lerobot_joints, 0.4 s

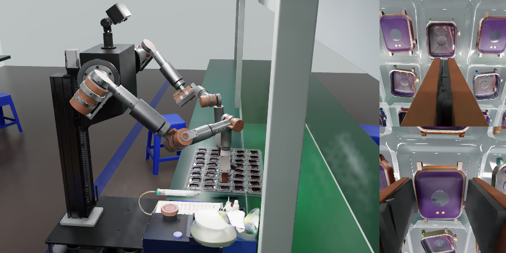R joints -41 83 53 -58 33 95 39, 515 -149 30, 1 0 -100, -1 -100 0, 37. L joints -137 -103 152 -59 -32 91 -71, 493 30 74, 8 0 -100, 0 -100 0, 0. Camera 517 -1776 874, -10 93 -34, 99 10 0
{"right_j1.pos": -40.7, "right_j2.pos": 83.2, "right_j3.pos": 52.5, "right_j4.pos": -57.6, "right_j5.pos": 32.9, "right_j6.pos": 95.5, "right_j7.pos": 39.5, "right_grip.pos": 52, "left_j1.pos": -137.3, "left_j2.pos": -103.1, "left_j3.pos": 151.6, "left_j4.pos": -59.4, "left_j5.pos": -31.5, "left_j6.pos": 91.3, "left_j7.pos": -70.8, "left_grip.pos": 0}

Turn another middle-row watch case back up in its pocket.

{"right_j1.pos": -40.4, "right_j2.pos": 83.1, "right_j3.pos": 52.7, "right_j4.pos": -58.3, "right_j5.pos": 33.0, "right_j6.pos": 96.5, "right_j7.pos": 39.6, "right_grip.pos": 72, "left_j1.pos": -137.2, "left_j2.pos": -104.4, "left_j3.pos": 151.3, "left_j4.pos": -52.0, "left_j5.pos": -31.2, "left_j6.pos": 85.9, "left_j7.pos": -67.6, "left_grip.pos": 0}
